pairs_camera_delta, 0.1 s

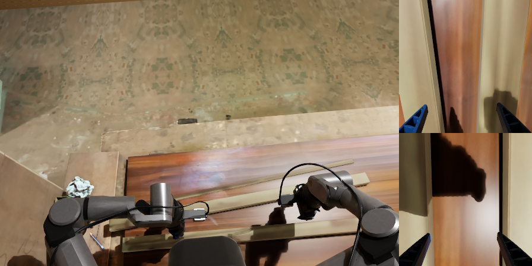R 389 298 1121, -8 51 85, -13 -85 50, 70. L -73 354 1095, 19 47 86, 12 86 -49, 70. Camera 1253, -2 -45 -89

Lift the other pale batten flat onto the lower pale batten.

R: position x=-10 y=-30 z=+15 rotation rx=+0.6 ry=-0.3 rz=-1.5 grip=-1 | L: position x=+1 y=-23 z=+11 rotation rx=-0.1 ry=-1.4 rz=-1.6 grip=-1
